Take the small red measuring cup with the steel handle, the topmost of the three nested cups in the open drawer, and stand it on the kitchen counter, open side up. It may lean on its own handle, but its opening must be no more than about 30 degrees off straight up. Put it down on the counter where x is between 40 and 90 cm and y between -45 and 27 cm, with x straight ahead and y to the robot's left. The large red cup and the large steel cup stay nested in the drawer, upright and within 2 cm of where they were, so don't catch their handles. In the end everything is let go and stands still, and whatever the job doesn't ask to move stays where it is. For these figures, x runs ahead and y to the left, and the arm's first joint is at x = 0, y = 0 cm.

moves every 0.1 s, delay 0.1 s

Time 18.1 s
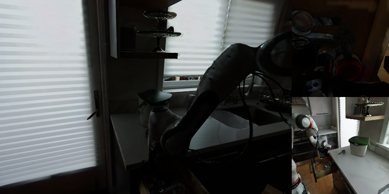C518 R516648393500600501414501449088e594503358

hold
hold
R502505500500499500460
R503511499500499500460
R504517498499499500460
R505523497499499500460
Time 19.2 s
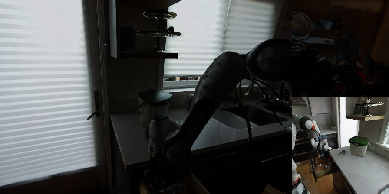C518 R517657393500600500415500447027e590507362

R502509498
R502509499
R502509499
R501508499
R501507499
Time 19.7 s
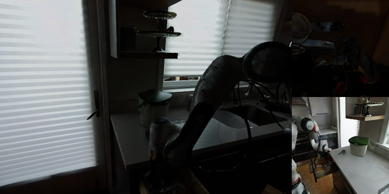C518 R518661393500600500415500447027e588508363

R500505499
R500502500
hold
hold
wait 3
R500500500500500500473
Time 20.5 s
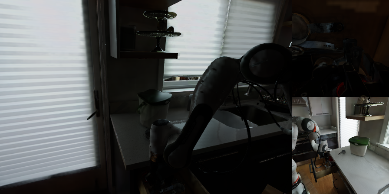C518 R518662393500600500415500447027e587509364

R500500500500500500473
R500500500500500500477
R500500500500500500483
R500500499500500500483
R500500499500500500483
R500495500
R500490500
R500479500
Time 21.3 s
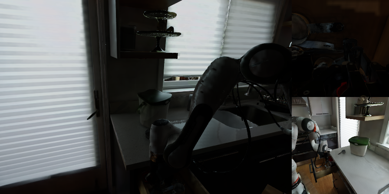C518 R518662393500600500415500447018e587509363

R501469499
R504460495
R508455489
R514460478
R521468468
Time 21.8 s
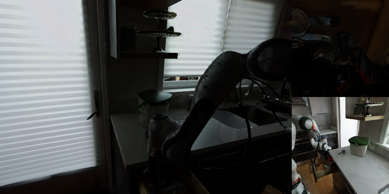C518 R515654393499600502415500448018e590506360

R525474460
R527477457
R524464464
R521452473
R518437484
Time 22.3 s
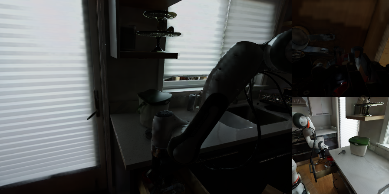C518 R519645382499600500415499447018e598499351

R517427490
R517429493
R517434494
R516455493
R514474493
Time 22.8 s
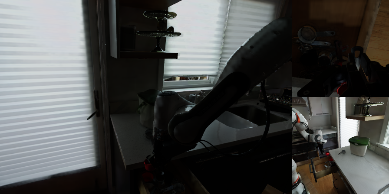C518 R520623381499600502414500449018e609492340

R512489492498498498490
R511497492497498498490
R511499492497498498490
R510499493497498498490
R509498495
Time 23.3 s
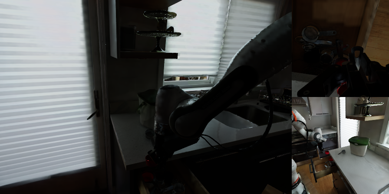C518 R521621380500600501415500448018e612491337

R507497497
R505497499
R503497500
R501498500
hold
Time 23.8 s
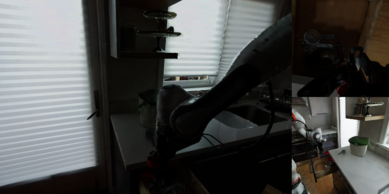C518 R523620379501600500415500447018e613491336

hold
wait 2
R495500508502500501490
R490499515504500503490
R482498527506500505490
R473498539509500506490
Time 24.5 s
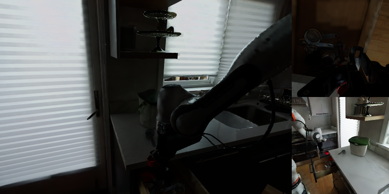C518 R523619380500600501415500447018e614491336

R475499535508501505490
R470503537508501506490
R466507540508502506490
R463509544509502507490
R461512547508502507490
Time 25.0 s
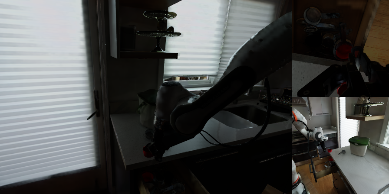C518 R517617391494599511416501446018e612492339

R460515548508502507490
R460517548508501507490
R460519548508501507490
R460520547507501507490
R462520543507502507490
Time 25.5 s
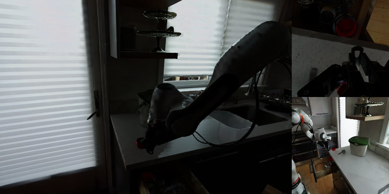C518 R507620408486597522415500447018e604495349

R468518532505501505490
R472520525504501504490
R475521519503501503490
R477521517503501503490
R479521515502500503490
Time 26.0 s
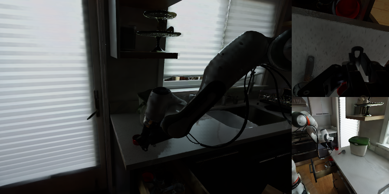C518 R502624417484595526415500448018e599499356

R481520514502500503490
R483517511502500503490
R484516509
R485516507
R485516507
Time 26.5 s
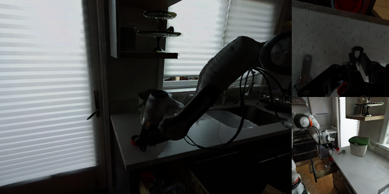C518 R500628421482595527415499448018e596502359

R486517507
R486516507
R487514506
R487512504
R488510503
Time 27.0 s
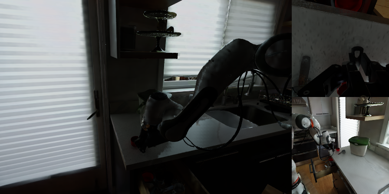C518 R499630422482595527415499448018e595503360

R488510503
R490509502
R493507502
R496504502
R500502501
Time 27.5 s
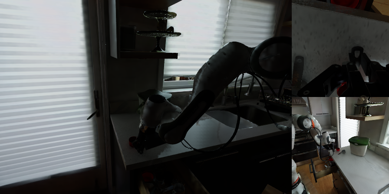C518 R496632422481594528415498448018e592505361

R502501500
R502501499
R503501499
R503501499
R503501499
R503501499
R503501499
R502500499
R502500499
R502500499500500499527
R502500499500500499527
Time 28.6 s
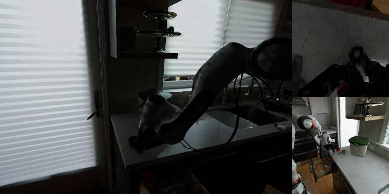C518 R496632423481594528415498448018e592505362

R502500499500500499527
R502499499500500500518
R502491498500500500510
R502484497
R505471493499500499509
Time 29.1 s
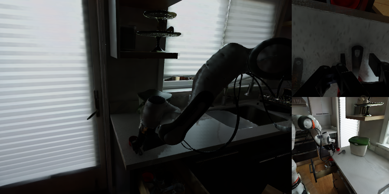C518 R496633422481594528415498448046e593504361

R507459489497500498509
R509445483492500494528
R511436479489499491520
R510436479487499490533
R506439482487498490524
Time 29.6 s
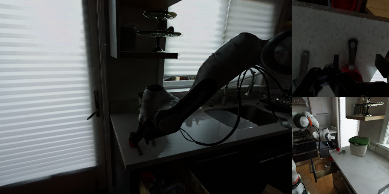C518 R498618418488597521413500450074e597500357

R502459487490498494514
R499477492493497497505
R498491495496497499500
R498497496496498499500
R498497496497498500500
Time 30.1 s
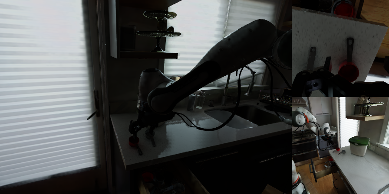C518 R500608416493599515413502450088e601498353

R497497496497498500500
R496497498498498500500
R497497499
R497498500
R498500500
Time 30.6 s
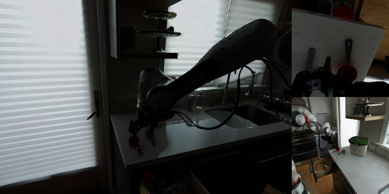C518 R499607415493599513414501448088e601498353

hold
hold
hold
hold
hold
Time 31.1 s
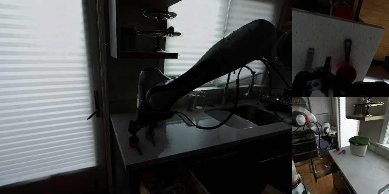C518 R499608415493599512415501448088e601498354

hold
hold
hold
hold
hold
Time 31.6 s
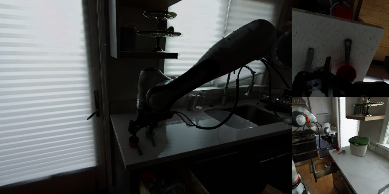C518 R499608415493599512415501448088e601498354

hold
hold
hold
hold
hold
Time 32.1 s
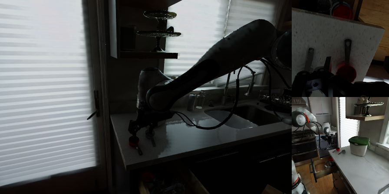C518 R499608415493599512415501448088e601498354

hold
hold
hold
hold
hold
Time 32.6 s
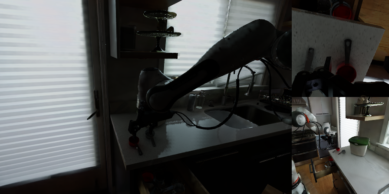C518 R499608415493599512415501448088e601498354

done
